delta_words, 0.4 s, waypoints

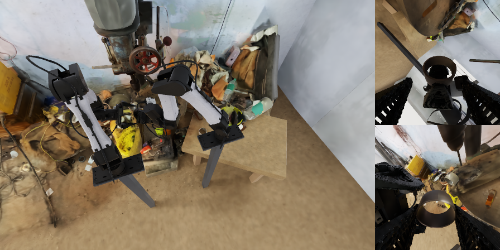R -252 791 579, -73 42 54, 68 53 50, 62. L -279 779 563, 87 41 29, 10 -71 70, 93. Camera 1240, 0 84 54, 100 0 0

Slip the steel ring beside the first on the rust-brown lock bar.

R close 41 L right 23 down 14 away 21 tipaway 2 ccw 2 tipleft 1 open 1
